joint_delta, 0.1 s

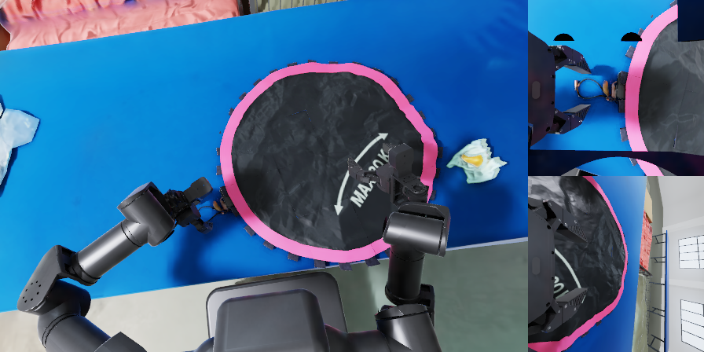R joints 4 -14 -21 -139 11 75 48, 478 -343 152, 78 21 -59, 26 -97 -1, 108. L joints -52 54 -63 -122 34 83 -32, 382 182 19, 8 -16 -98, -91 -41 0, 80. Camera 151 -26 1076, 30 -1 -95, -13 -99 -3

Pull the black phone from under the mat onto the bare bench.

L509499493509493485505499
